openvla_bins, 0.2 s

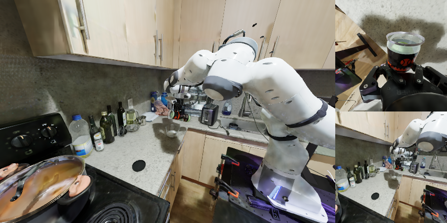R 90 46 921, -2 94 34, -41 -32 86, 74. Camera 523, 2 -94 -33

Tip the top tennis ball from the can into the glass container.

134 134 139 131 130 122 98
